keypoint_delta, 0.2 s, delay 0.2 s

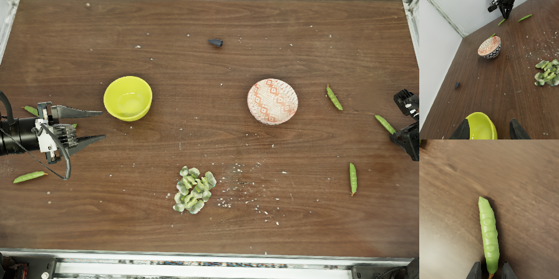R 439 711 280, -21 89 40, 89 0 46, 17. L -209 541 236, 89 34 29, 8 53 -84, 36. Camera 726, -1 93 36, 100 1 0

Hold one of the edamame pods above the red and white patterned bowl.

R500500500509501504491501495 L500500500500497504500501496
